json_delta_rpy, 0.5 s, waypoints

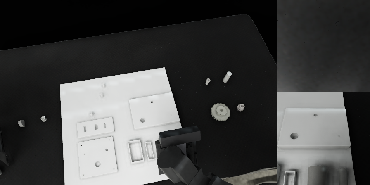R 281 -128 57, 76 -3 -65, -4 -100 1, 52. L 362 385 21, -17 -4 -98, 26 -97 0, 64. Camera 145 -1 763, 44 -10 -89, -22 -98 0

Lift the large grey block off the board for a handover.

{"right": {"position": {"x": 13.8, "y": 8.8, "z": -25.1}, "rotation": {"roll": 0.6, "pitch": -0.6, "yaw": 1.2}}, "left": {"position": {"x": 6.4, "y": -25.1, "z": 66.8}, "rotation": {"roll": 3.5, "pitch": -10.4, "yaw": -0.3}, "grip": 0.85}}
